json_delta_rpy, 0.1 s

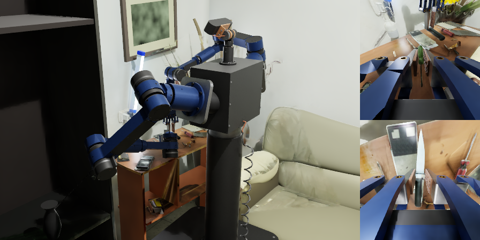R 404 -206 55, -1 0 -100, -36 -93 0, 19. L 308 -39 64, 59 -66 -47, -75 -67 1, 11. Camera -809 1382 844, 55 -76 -34, -81 -59 0

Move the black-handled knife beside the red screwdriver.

{"right": {"position": {"x": -0.5, "y": -19.4, "z": -2.0}, "rotation": {"roll": 0.0, "pitch": 0.0, "yaw": -1.1}, "grip": 0.00}, "left": {"grip": 0.00}}
